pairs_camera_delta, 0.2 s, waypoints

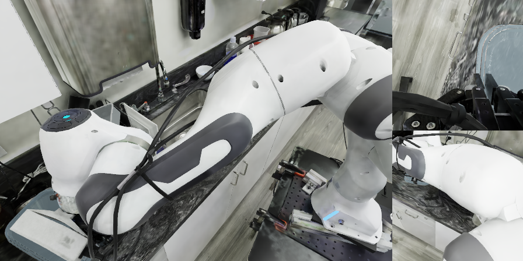R -238 268 522, -12 83 54, -92 -29 25, 6. Camera 784, 0 -69 -72

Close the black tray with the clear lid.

position x=+68 y=-87 z=-16 rotation rx=+0.6 ry=-3.3 rz=-6.2 grip=-6
